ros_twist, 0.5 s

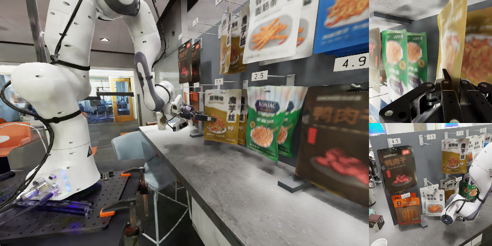R 553 159 167, 83 -50 -24, 52 86 0, 8. Camera 316 -531 291, 13 97 -19, 99 -14 -3

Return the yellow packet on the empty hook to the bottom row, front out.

twist: {linear: {x: 0.000, y: 0.000, z: -0.001}, angular: {x: 0.01, y: 0.00, z: 0.00}}
gripper: {position: 0.034}
